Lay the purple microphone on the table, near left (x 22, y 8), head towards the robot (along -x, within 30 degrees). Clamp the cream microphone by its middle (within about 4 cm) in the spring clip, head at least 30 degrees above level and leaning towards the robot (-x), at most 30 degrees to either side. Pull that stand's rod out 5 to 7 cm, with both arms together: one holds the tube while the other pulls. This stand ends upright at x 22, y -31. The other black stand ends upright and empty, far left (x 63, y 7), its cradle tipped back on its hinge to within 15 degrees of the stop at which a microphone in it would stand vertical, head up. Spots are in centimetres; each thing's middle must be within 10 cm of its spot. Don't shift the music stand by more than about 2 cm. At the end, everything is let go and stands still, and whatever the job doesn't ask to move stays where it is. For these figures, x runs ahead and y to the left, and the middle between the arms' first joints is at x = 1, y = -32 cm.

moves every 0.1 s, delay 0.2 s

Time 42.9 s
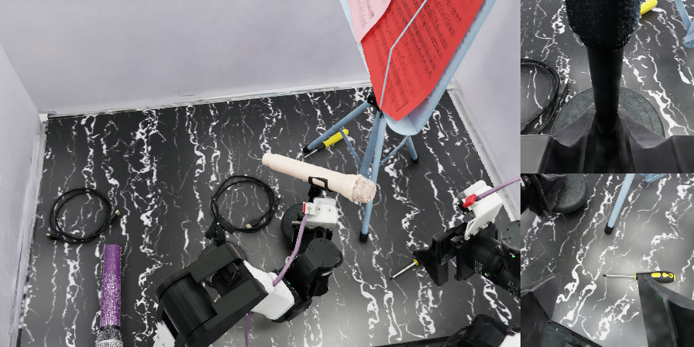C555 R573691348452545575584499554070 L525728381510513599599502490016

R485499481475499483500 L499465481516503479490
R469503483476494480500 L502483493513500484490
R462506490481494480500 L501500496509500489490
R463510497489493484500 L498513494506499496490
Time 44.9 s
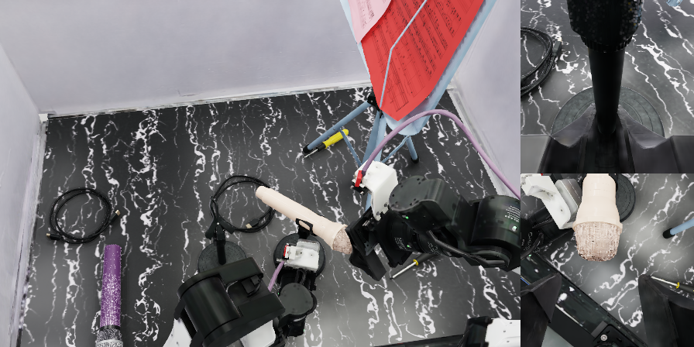C555 R542685344448572547567500574070 L522737369521507598598498479016

R502502500 L497505500
R502502500 L497505500
R502502500 L497505500
R502502499 L498504500
R491513507 L497504500
R481524514500502499500 L498505500
R473534519500503499500 L497505500
R468538524500504499500 L498504500
R472528523501503502500 L498505500
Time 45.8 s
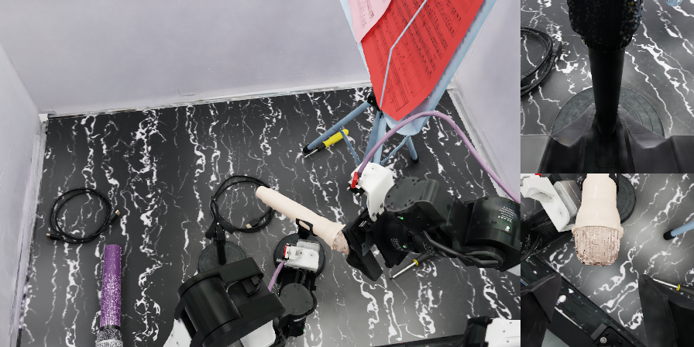C555 R540689345449573546567499574070 L521737368521507598598498479016

R477518521502503504500 L498504500
R484507515502502505500 L498504500
R489503510502501504500 L497504500
R493502506501501502460 L497505500
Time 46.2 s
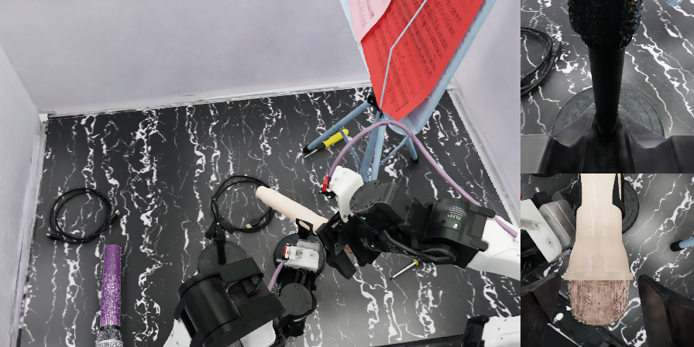C555 R533698350452575547569499573070 L521737368521507598598498479016

R495504504501501501460 L497505500
R497505504500501500460 L497504500
R497505503500501500460 L498505500
R497505503500501500460 L498505500
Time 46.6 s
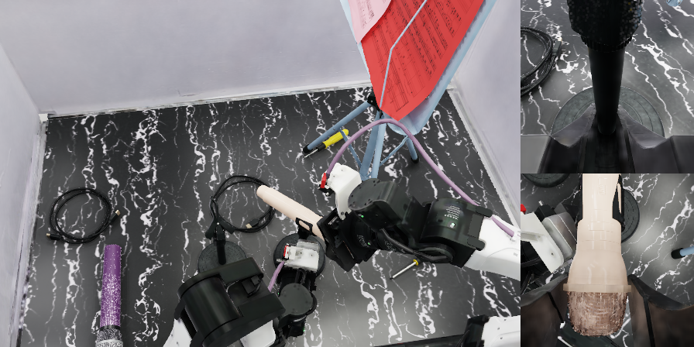C555 R532697351451573548569499572049 L521737368521507598598498479016

R497505503500500500460 L498505500
R498505503 L498505500499500503490
R499505502 L498505500499500503490
R499504502 L499505499499500503490
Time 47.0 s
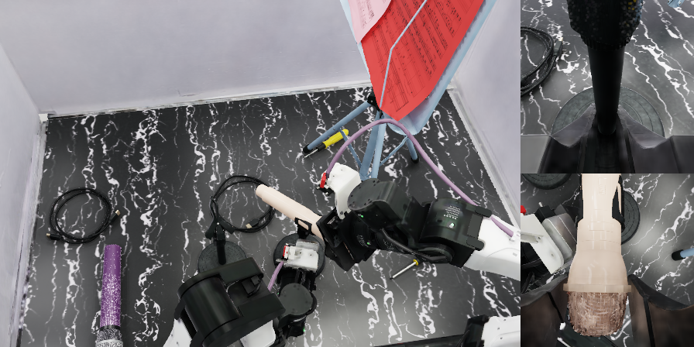C555 R531697351450572548569500572049 L521737369520507598598497480016

R500504501 L499505499499501503490
R493490506503501505490 L494521496495501510490
R486476511506501510490 L490538492490502517490
R479460516510502516490 L483552488486502524490
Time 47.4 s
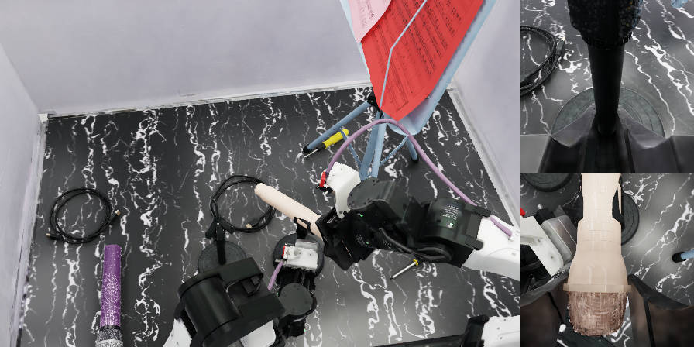C555 R531698352450572548569500572049 L521737369519507598598497481016

R473444520513502521490 L478565484483503530490
R470438524513502521490 L477564484483502529490
R466433528514503522490 L478564484483503529490
R463430532514503521490 L478564484483503529490
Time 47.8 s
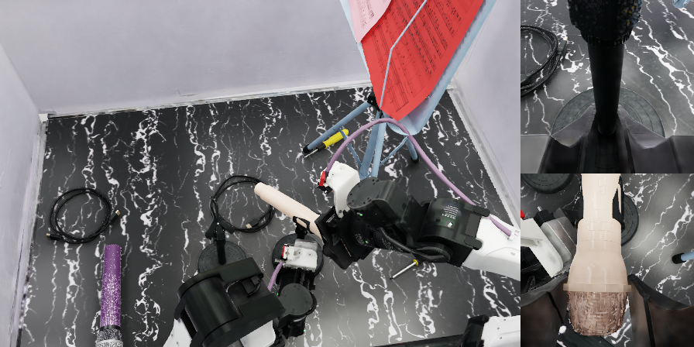C555 R530697352450571548569500572049 L520737369518507598598497482016

R462428535514503521490 L480564484483505531490
R462427537521503528490 L481565483483506533490
R463427537528503535490 L483566482482507534490
R463431537534503541490 L484567480482508536490
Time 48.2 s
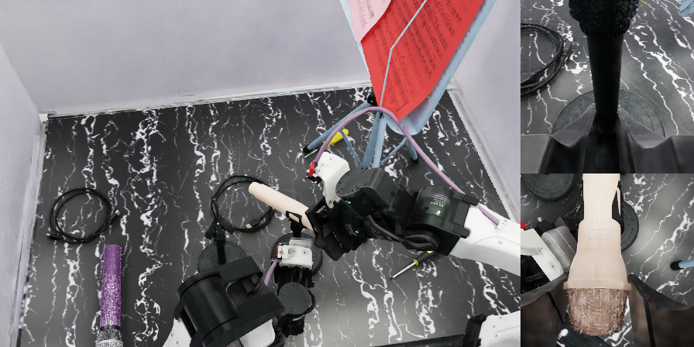C555 R527694355450572548569500572049 L519737370515505599599491486016

R462433539537504544490 L485567480482509536490
R460439541538504544490 L486568479482509537490
R458445543538504543490 L488568478482510538490
R462453540535504539490 L490570477481511540490
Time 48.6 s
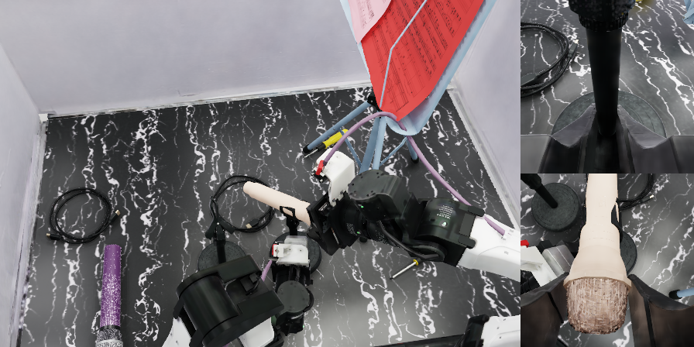C555 R523692359438555556568500574049 L518736371512505599599488489016

R469461534530504533490 L491571476481513541490
R477470527525503526490 L492571476481513541490
R483476521520502520490 L492570476481513541490
R487488518516501515490 L492570476481513540490
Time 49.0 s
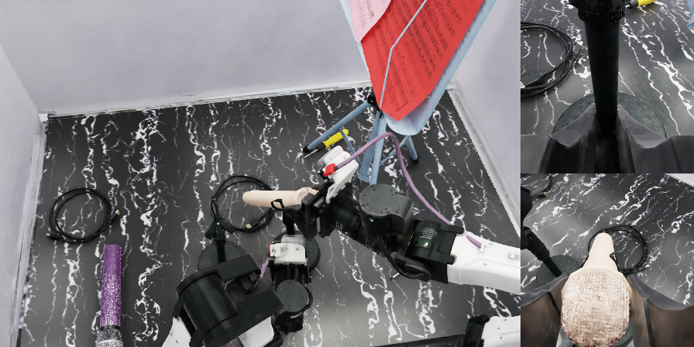C555 R513687368429518568569501573048 L517736371510504599599486491016

R490496515514501512490 L492570476481513540490
R490502514512501510490 L491570476481512540490
R490507513511500508490 L491569476481512540490
R494508509507500503490 L491569476481512539490
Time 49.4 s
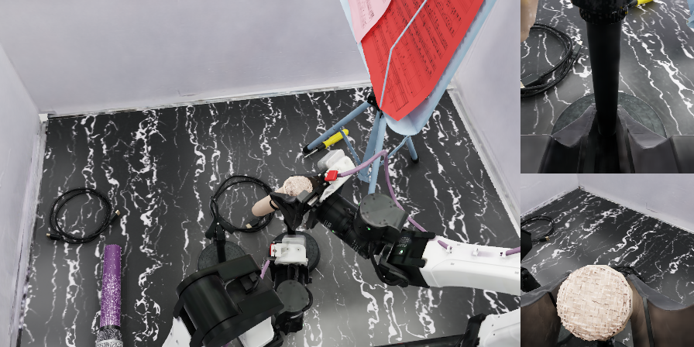C555 R508685373428494570570501572048 L517736371511504599599487490016

R497509505503500499490 L491569476481512539490
R500510502500500496490 L494563478483512536490
R500511502498500495490 L497557480485512533490
R502510498498500495490 L503543484489511527490
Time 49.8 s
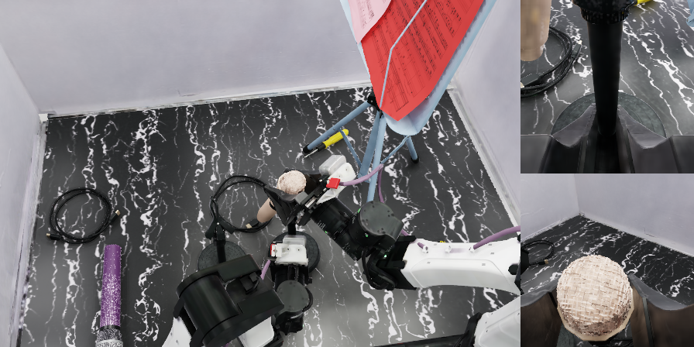C555 R507685376430481569570501571048 L517736371511504599599488490016

R504509495498499495490 L508528488493510521490
R505509494498499495490 L512517490496510516490
R505509494498499494490 L515506493499510511490
R503509495498499494490 L515507493499509510490
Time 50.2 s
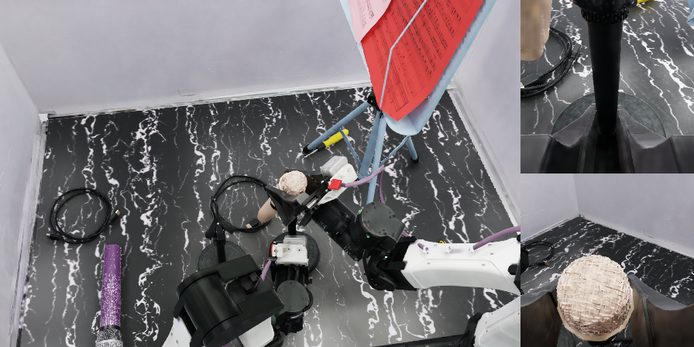C555 R507685375430480569570501571048 L517736371511505599599489489016

R501509496497499494490 L513508493498509510490
R501509496497499494490 L513508493498509510490
R501509496497499494490 L513508493498509510490
R501509496497499494490 L513508493498509510490
R500509496497499495490 L513508493498509510490
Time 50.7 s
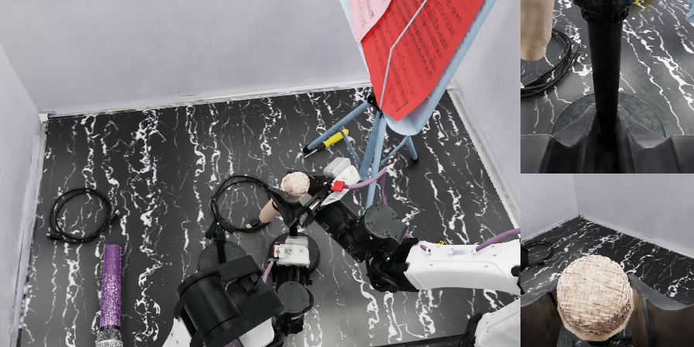C555 R508685375430480569570501571048 L517736370512505599599491489016

R500509497498499495490 L512508494498509509490
R499509498498499496490 L512508495498508509490
R498508499498500497490 L511507495498508508490
R498508499499500497490 L511507495498508508490
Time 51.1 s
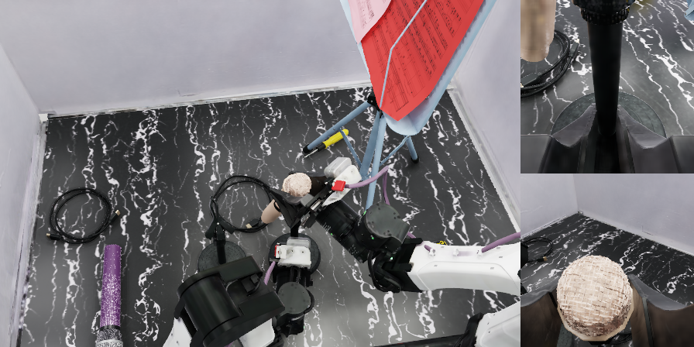C555 R509685375430482569570500571048 L518736370512505599599492488016

R498508500 L511507495498508508490
R499507500 L511507495498508508490
R499507500 L511507495498508508490
R499507500 L511507495498508508490
R499506500 L511507495498508508490
R499505500 L511507495498508508490
R499505500 L511507495498508508490
R499505500 L511507495498508508490
R499505500 L511507495498508508490
R499505500 L511507495498508508490
R499505500 L511507495498508508490
R499504500 L511507495498508508490
R499504500 L511507495498508508490
R499504500 L511507495498508508490
R499504501 L511507495498508508490
R499504501 L511507495498508508490
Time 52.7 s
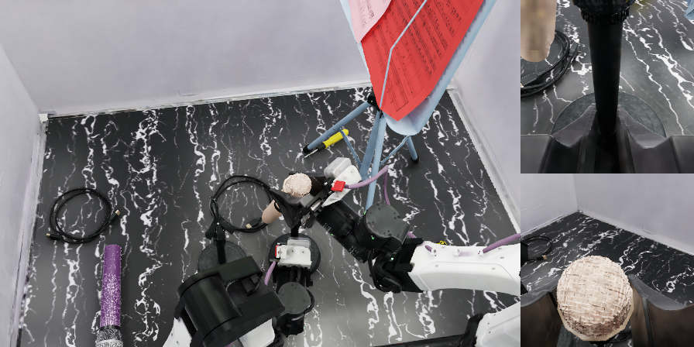C555 R509685374430483569570499571048 L518736370512505599599492488016

R500504501 L511507495498508508490
R500504501 L511507495498508508490
R500504501 L511507495498508508490
R500502500 L505527490493509516490
R500500500 L498547485487511525490
R499501501 L490569478481513535490
R499502502 L482589470475515544490
R498503503 L470608461468516554490
R497504504500500501490 L457626452462517563490
R495504506 L457622453463516560490
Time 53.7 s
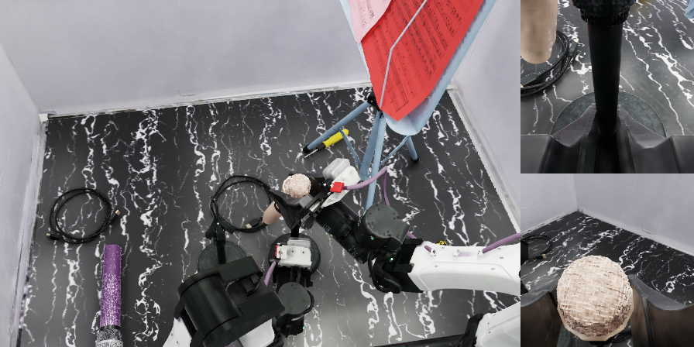C555 R509686374429483569570498571048 L518737370513505599599493487016

R495501506501501504490 L456615455465514556490
R497496508502502506490 L456607458467512551490
R497495509502502507490 L456607458467512551490
R497496509501501506490 L456607458467512551490
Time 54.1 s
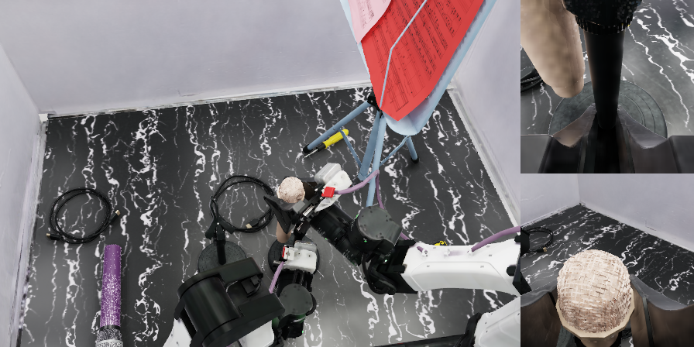C555 R506689374428484568569496572048 L518740368516510598599501483016

R496497508500501505490 L456607458467512551490
R497498508499501504490 L456607458467512551490
R498498507498501504490 L456607458467512551490
R499498506498501503490 L456607458467512552490
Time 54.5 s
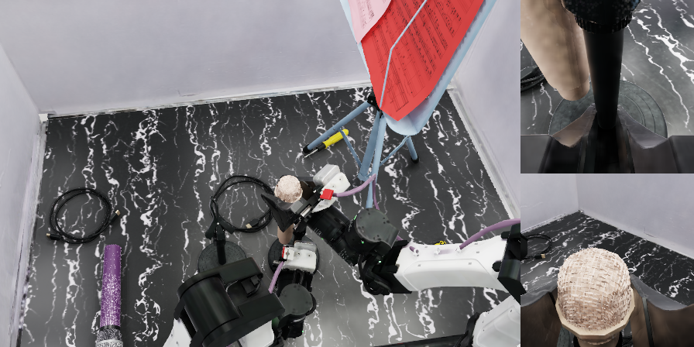C555 R505689375429480567569495572048 L518740368516510598599501484016

R499498506497501503490 L456607458467512552490
R500497504497500503490 L456607458467512552490
R501497503497500504490 L456607458467512552490
R501497503497500504490 L467590466473511543490
R502497502497500504490 L478573475479509534490
R502497502498500504490 L487552483485508525490
R502497502497500504490 L496531491491506515490
R502497503497500504490 L502510497497505505490
R502497503497500503490 L507490502503503496490
R502497503497500503490 L507491502503503497490
R502497503497500503490 L507493502502503497490
R502497503497500503490 L505495501502503498490
R502497503497500503490 L505495501502503498490
R502497503498501503490 L505495501502503498490
R502497503498501503490 L505495501501503499490
R502497502498501503490 L505495501501503499490
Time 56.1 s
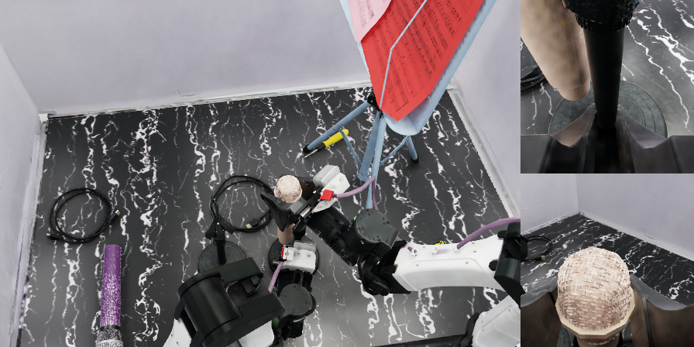C555 R505689375429479567569495572048 L518740368516510598599501484016

R502497503498501503490 L505495501501503499490
R502497503498501503490 L505495501501503499490
R502497502498501503490 L505495501501503499490
R501497502498501503490 L505495501501503499490
R501497502498501503490 L505495501501503499490
R502497502498501503490 L505495501501503499490
R501497502498500503490 L499512498497503505490
R501497502498499503490 L493529494493503511490
R501489502498499503490 L490537492491503515490
R501482501498499502490 L486545490489502519490
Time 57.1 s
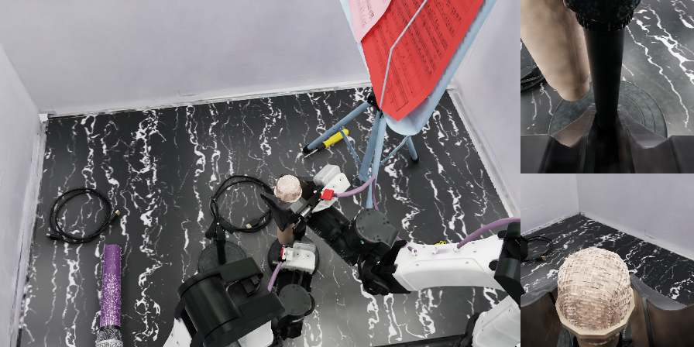C555 R505689375429479567569496572048 L518740368517509598598500483016

R502467501 L487544490489502518490
R501451501 L488542491489502518490
R502431500501500505490 L488542491489502518490
R502412500504500508490 L488542491489502518490
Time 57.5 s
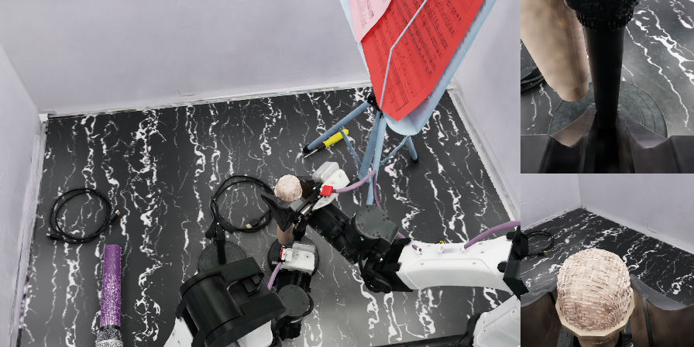C555 R505689375427485567568497573048 L518740368518509598598500482016

R504390499508500512490 L490539492490502517490
R505368498511500517490 L491537492490502516490
R506348497515500522490 L494529494492502513490
R507329496519500528490 L498520496495502510490
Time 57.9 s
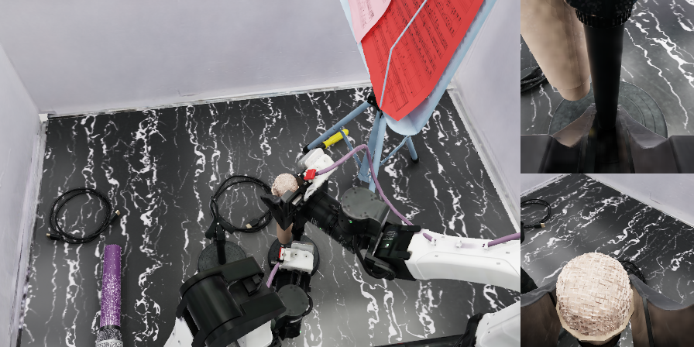C555 R504690375427508568568494573048 L518739368518508598598499482016

R508315496524500535490 L501509498498502505490
R508306496527500540490 L504498500501502501490
R511337493526500537490 L504499500
R513374492522500531490 L503500500
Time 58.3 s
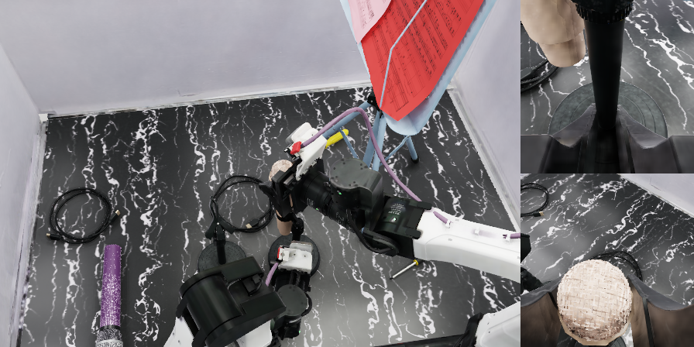C555 R503677376428516567567494574048 L518739368518508598598498482016

R512407492518500525490 L502500501
R510419493517500522490 L502499501
R510419493517499522490 L502499501
R510419493517499522490 L502499501
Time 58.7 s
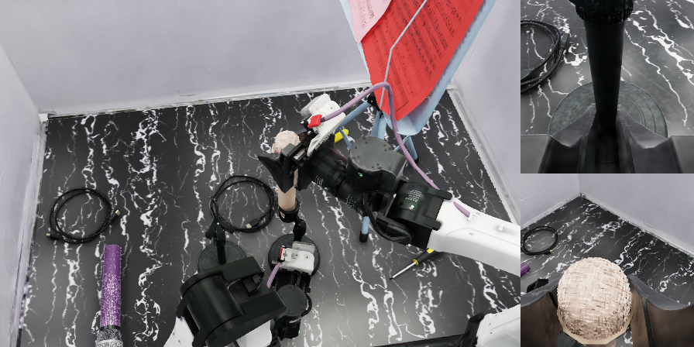C555 R503661376427504568568496573048 L518740368520508598598500480016

R509420493516499522490 L502499501
R509425493515500521490 L502499501
R507439495513500519490 L501499501
R503461498509500514490
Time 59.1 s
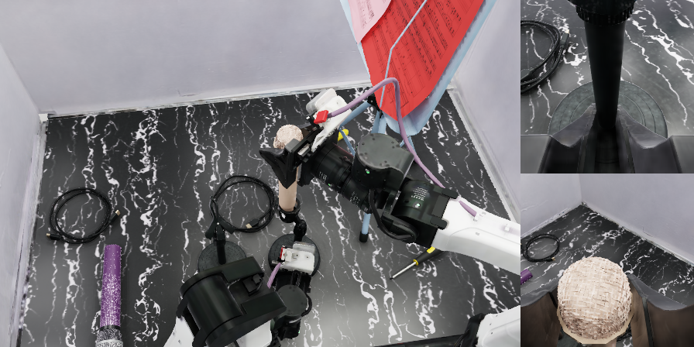C555 R504654375427498568568496573048 L519740368520508598598501480016

R498482501505500509490 L500498501
R495494502503500506490 L500498501
R495498502501500504490 L500498501
R495503503
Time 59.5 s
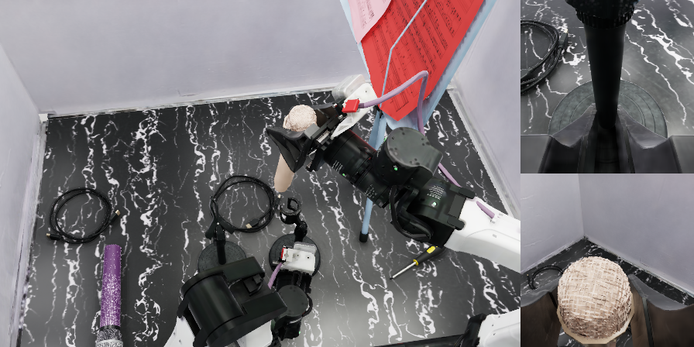C555 R507641374428483567568497573048 L519740368520509598598501480016

R495508502 L499498501
R495510502 L499498501
R497510501 L499498501
R498507500 L499498501
